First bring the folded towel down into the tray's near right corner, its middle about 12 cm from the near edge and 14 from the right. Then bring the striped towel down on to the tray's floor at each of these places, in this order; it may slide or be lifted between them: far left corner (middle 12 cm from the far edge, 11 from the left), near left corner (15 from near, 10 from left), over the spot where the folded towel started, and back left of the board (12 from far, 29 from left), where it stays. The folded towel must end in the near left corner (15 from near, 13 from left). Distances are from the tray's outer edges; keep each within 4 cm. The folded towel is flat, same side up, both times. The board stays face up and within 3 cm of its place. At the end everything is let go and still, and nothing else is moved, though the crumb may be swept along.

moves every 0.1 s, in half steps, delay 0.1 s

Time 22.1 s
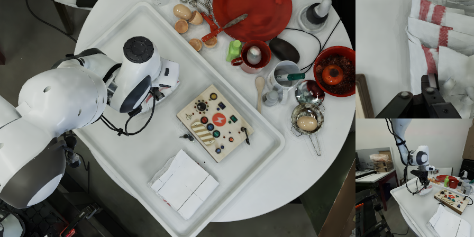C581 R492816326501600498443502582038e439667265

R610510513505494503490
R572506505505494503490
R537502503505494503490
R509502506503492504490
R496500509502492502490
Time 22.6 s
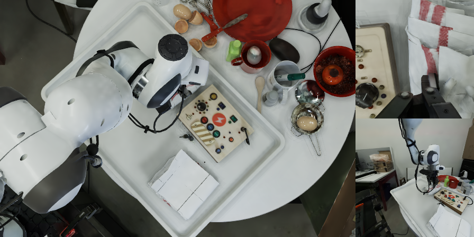C581 R505816327500600499443501582038e444673264

R493500507502492502490
R491500508502494502490
R491500508502494502490
R491500508502494502490
R493500505502494502490
R493500505
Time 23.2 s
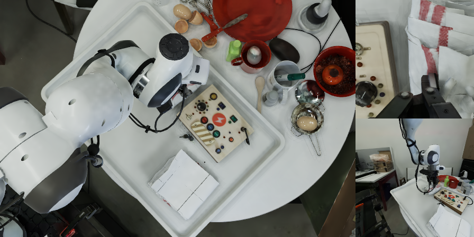C581 R504816327500600499442501581038e445673264

R496500503
hold
hold
hold
hold
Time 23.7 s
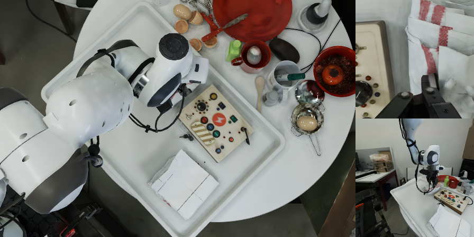C581 R504816328499600500441500580038e445673264

hold
hold
R500490498500500500540
R500484498500500500540
R500466498500500500540
R502448498500500500532
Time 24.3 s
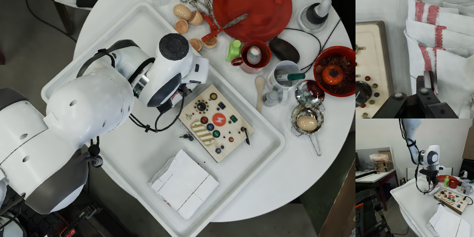C581 R503816328499600501441499581061e444671263

R503404483500500498522
R503366469498500498512
R500376409496498501500
R494402353496494501500
R490440307496494501500
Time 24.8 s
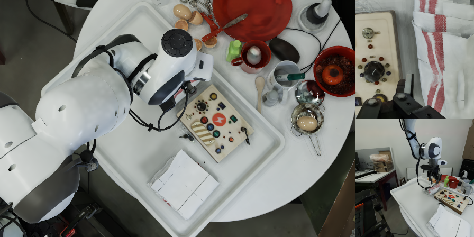C581 R507803323500600501440499580078e443664258

R488466285498494500500
R488478285500494500500
R487480291502492498500
R486480299502492498500
R487480305501492496500
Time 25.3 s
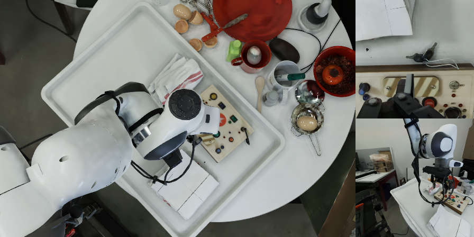C581 R509803281498600500436499577078e444654241

R488492319501494496500
R490504329
R491514359
R494516385
R496506432
